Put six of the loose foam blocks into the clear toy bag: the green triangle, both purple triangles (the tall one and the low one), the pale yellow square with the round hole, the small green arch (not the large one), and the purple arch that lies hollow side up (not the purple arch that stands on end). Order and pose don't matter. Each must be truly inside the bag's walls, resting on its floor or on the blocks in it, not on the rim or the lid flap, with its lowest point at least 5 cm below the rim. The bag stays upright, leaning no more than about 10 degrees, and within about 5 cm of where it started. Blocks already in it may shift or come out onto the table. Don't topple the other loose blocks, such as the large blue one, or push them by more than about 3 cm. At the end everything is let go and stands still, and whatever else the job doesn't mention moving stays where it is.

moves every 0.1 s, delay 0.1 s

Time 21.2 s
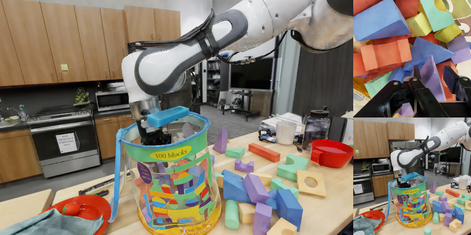C517 R485572359516598487438499421038e587474341

R502499500
R503497501
R503496501
R503497501
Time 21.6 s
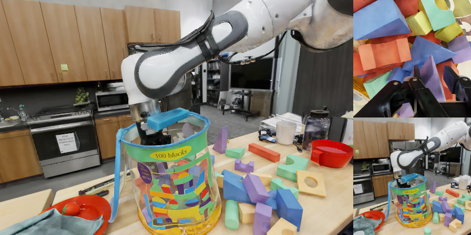C517 R485573359515598488439500421038e587474340

R502498500
R501476499
R500453499
R500432499499500501500
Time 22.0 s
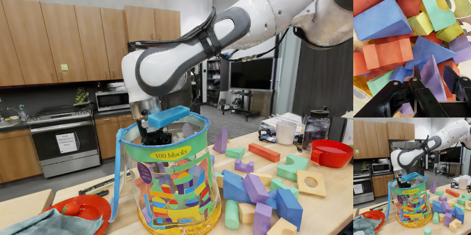C517 R486569360515598490439502421038e589471338

R500417497499500502500
R500413495499500503536
R501414494498500503536
R507418494498499503534
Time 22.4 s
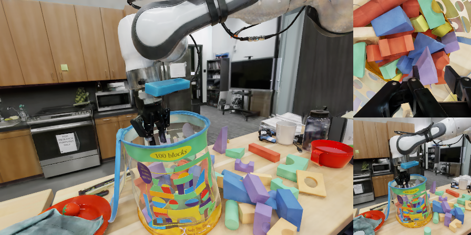C517 R485548361512599494438503422045e592466333

R513422495498499503524
R527429497497499503514
R539434497497499503505
R553442497498499503500
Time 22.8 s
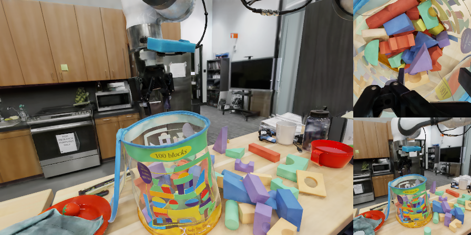C517 R489524361508600497438503422074e599460327

R563449497499499503500
R570455495500499503500
R573458494501499502500
R575459494501499502500
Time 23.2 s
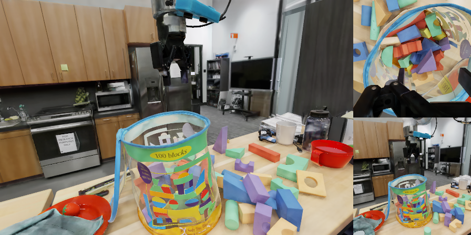C517 R504507362503600498438500421074e611453315

R574460493502499503500
R553474493
R532488492
R514501492
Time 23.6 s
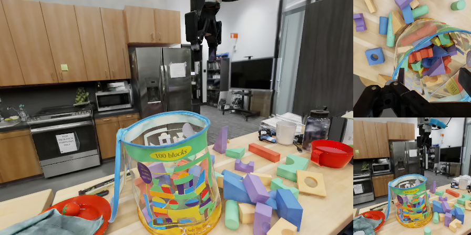C517 R523494362499600503438501422074e622450299

R503508494496498499500
R498507498496499499500
R496503500497499499500
R495499500
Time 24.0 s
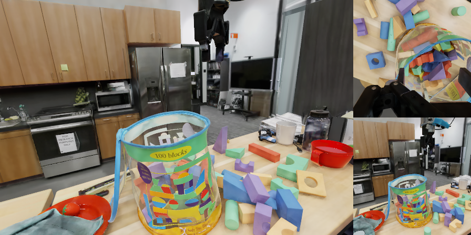C517 R527496360500600501438501421074e625450294

R495496499
R495495499
R496494500
R498495501
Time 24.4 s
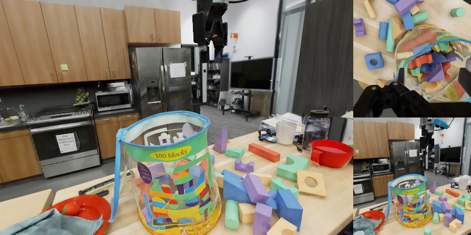C517 R526496360500600500439500421074e624450295

R499498501
hold
hold
hold
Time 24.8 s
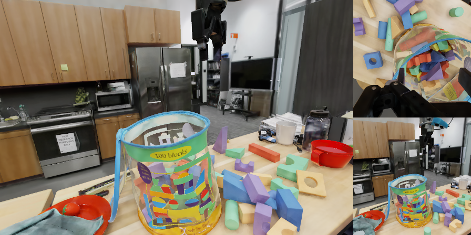C517 R525495360500600499439499421074e623450296

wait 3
R507510510501498500500
R513520519501495500500
R519530528501492500500
R522536535501490501500
R523538538502489501500
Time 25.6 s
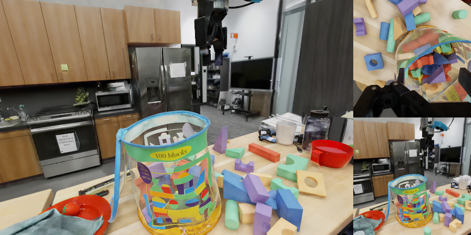C517 R528501365501600498443499418074e624450297

R524538537502488501500
R523537536503488501500
R523537535503488501500
R523537535503488501500
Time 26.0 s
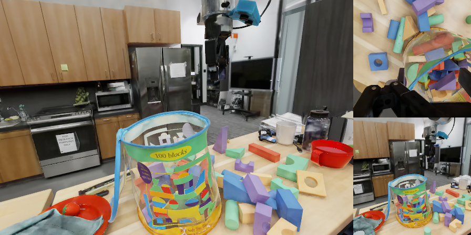C517 R534509374501600497449498414074e624449298

R523537535503487501500
R523537535503487501500
R523538535503487501500
R523538535503488501500
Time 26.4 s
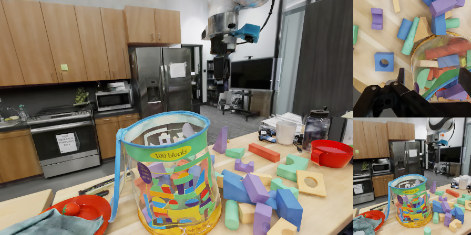C517 R540519383501600497458498409074e624449300

R523537535503488501500
R523537535503488501500
R522537535502487501500
R522537535502487501500
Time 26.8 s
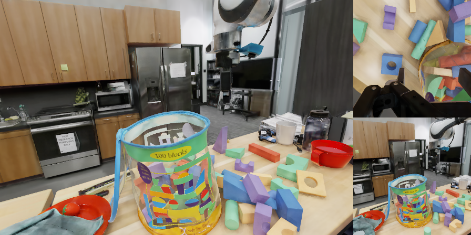C517 R546530393501600498467498406074e624449304

R522537535502487501500
R522537535503487501500
R522537535503487501500
R522536534503487501500
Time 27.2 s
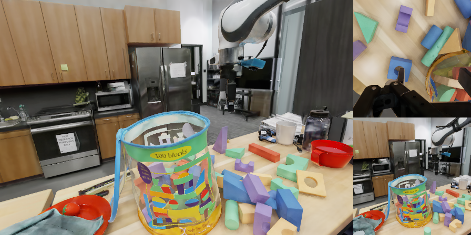C517 R552540402500600497477498403074e623450310

R522536534503487501500
R522536534502487500500
R522536534502487500500
R522537535502487500500
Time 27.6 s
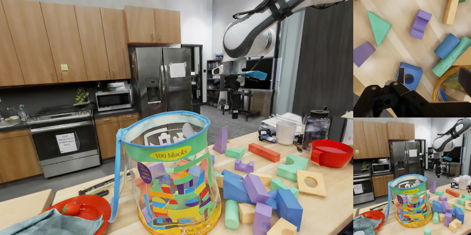C517 R558550412500600498487498401074e622451317

R521536535503487501500
R521536536503487501500
R520534535503489501500
R518531532502490500500
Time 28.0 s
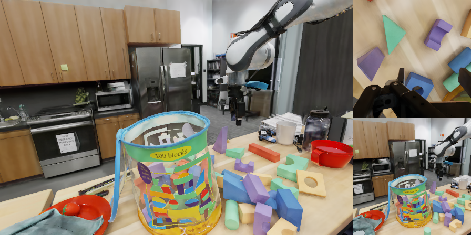C517 R564560421500600498497498400074e621453325

R515526529502492500500
R512521526502493500500
R509517522503493501500
R506511517503494501500
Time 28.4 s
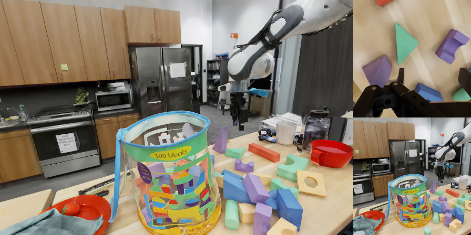C517 R569568427500600497502497400074e620455331

R506508515503495500500
R505507513503496500500
R505507513503497500500
R506508513502497500500
